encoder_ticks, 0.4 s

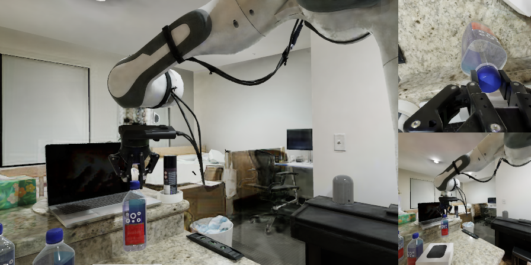R joints -3 7 10 -108 -5 123 24, 627 65 230, 14 -4 -99, 23 97 -1, 31. Camera 23 399 365, 72 -70 1, -70 -72 -1
2019,2125,2161,822,1986,3449,2321,31

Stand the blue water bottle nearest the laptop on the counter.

1988,2089,2136,717,2004,3541,2258,0
